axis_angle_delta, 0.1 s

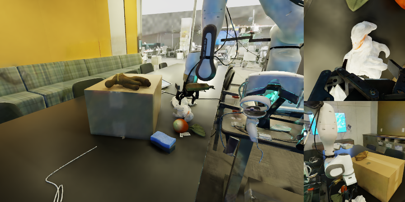R 428 -5 102, 9 -8 -99, 76 65 1, 85. Camera 185 887 483, 46 -81 -37, -87 -50 0

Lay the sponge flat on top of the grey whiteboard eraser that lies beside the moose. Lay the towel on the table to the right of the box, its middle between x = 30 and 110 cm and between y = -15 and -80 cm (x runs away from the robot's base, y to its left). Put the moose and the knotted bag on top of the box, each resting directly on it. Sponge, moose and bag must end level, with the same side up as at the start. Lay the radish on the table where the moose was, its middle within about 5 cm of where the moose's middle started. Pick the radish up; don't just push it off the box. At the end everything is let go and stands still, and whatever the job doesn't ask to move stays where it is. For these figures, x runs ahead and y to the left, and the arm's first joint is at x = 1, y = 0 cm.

position: 0.1 -0.3 -0.9; rotation: 0.04 0.48 -0.88 2.2
